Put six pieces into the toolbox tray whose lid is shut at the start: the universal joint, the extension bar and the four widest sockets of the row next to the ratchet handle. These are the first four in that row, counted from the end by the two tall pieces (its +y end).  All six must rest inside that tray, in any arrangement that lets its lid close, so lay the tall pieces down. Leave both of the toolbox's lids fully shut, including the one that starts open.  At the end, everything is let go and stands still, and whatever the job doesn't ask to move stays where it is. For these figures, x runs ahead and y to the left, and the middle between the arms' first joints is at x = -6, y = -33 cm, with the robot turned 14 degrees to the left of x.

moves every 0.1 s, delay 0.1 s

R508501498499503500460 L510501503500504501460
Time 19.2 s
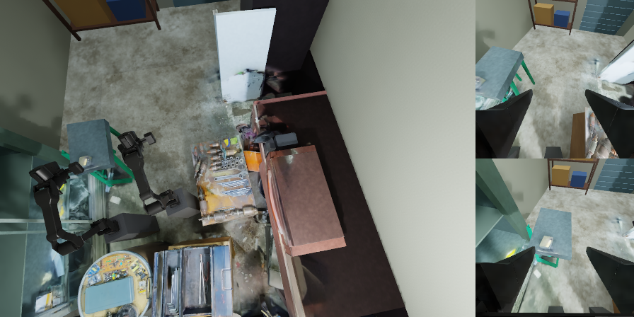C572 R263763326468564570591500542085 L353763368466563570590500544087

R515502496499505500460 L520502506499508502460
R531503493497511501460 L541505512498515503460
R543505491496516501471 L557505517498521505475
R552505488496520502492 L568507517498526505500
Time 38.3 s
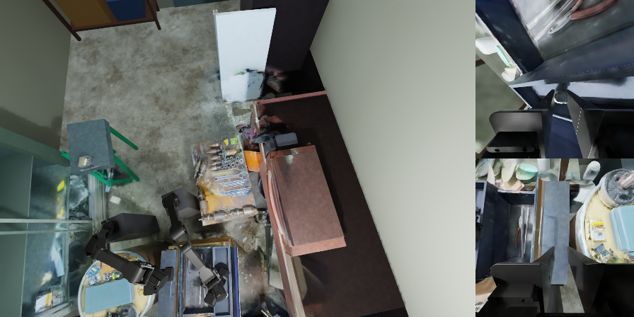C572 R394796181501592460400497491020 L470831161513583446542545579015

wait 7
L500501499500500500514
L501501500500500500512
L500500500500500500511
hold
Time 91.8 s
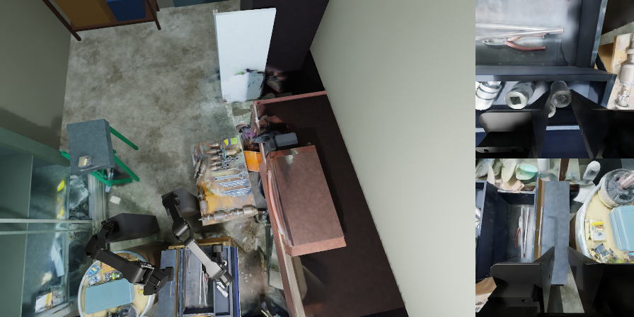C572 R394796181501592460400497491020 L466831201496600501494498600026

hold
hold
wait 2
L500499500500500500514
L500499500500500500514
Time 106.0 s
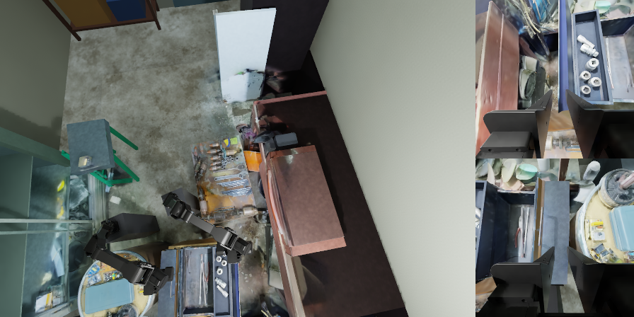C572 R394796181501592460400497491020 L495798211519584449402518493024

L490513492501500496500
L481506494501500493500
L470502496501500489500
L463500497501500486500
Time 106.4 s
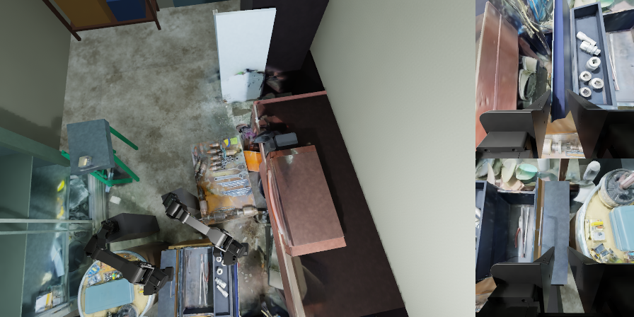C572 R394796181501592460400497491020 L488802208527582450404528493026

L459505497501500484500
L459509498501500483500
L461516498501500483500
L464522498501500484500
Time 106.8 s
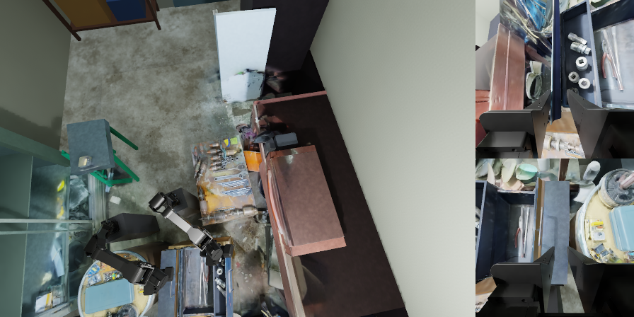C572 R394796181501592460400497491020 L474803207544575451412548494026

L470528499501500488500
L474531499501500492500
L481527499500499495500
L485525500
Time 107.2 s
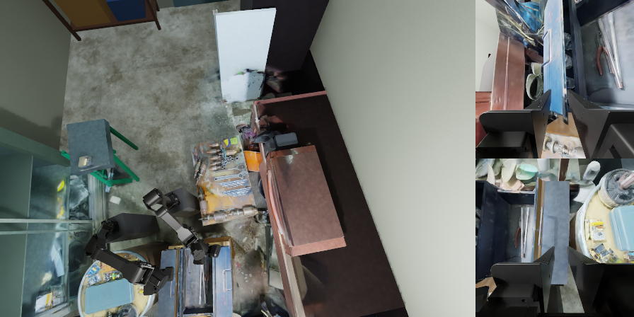C572 R394796181501592460400497491020 L462814206554569451420560497026

L490521500
L493518501
L496511500
L497507500
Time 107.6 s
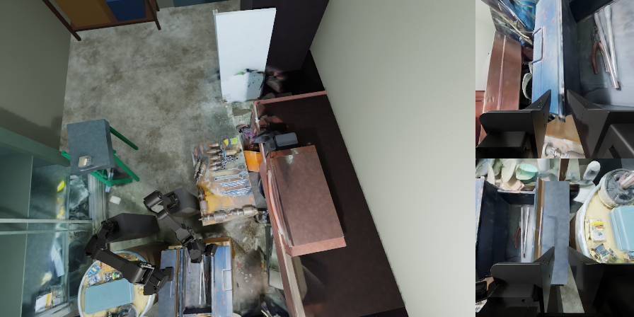C572 R394796181501592460400497491020 L458822207556568452421562496026

L497501502
L496496505
L492488508
L489482510
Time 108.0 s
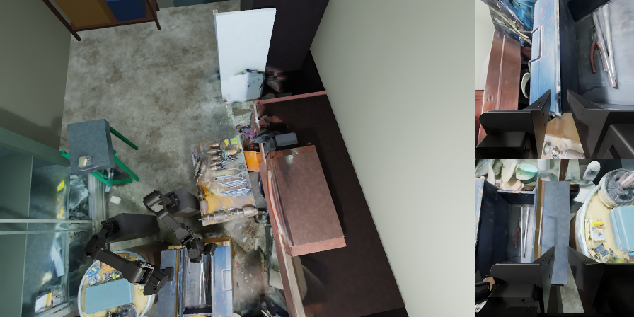C572 R394796181501592460400497491020 L456820208556568451421562496026

L489475511
L489470510
L493475507
L495484505
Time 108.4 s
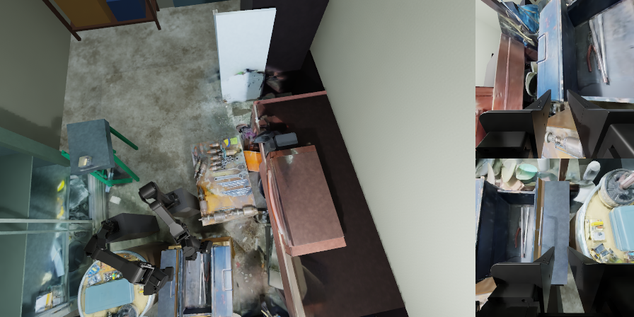C572 R394796181501592460400497491020 L451810212555568452421562496026

L498493502
L499497501
hold
hold
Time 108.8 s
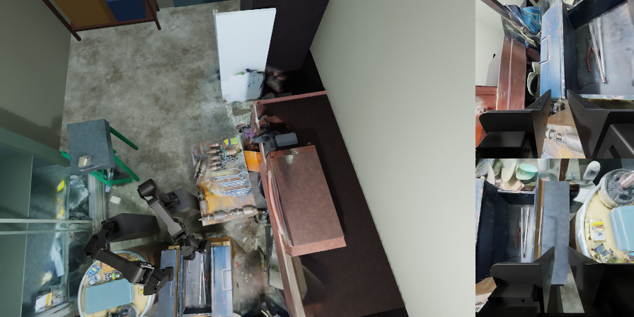C572 R394796181501592460400497491020 L451808212556568452421562496026

hold
hold
hold
hold
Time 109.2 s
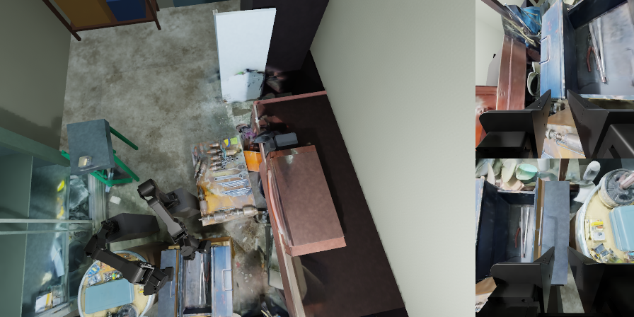C572 R394796181501592460400497491020 L451808212556568452421562496026

hold
hold
hold
hold
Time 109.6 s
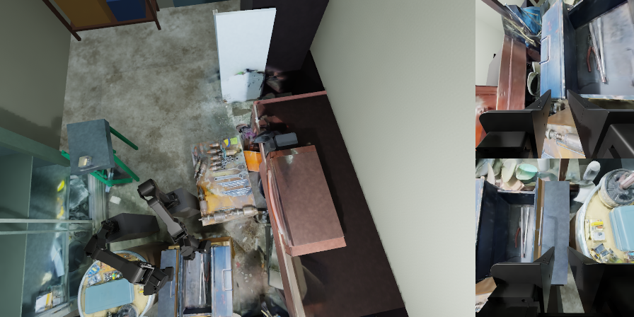C572 R394796181501592460400497491020 L451808212556568452421562496026

hold
hold
hold
hold
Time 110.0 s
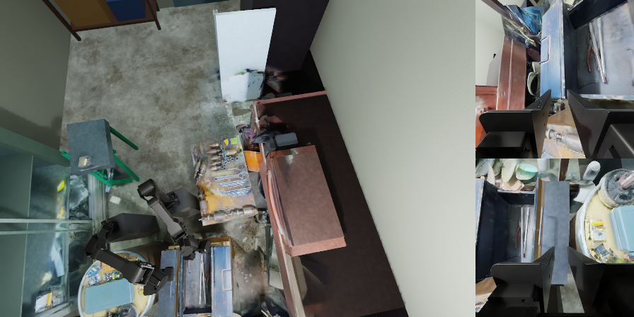C572 R394796181501592460400497491020 L451808212556568452421562496026

done
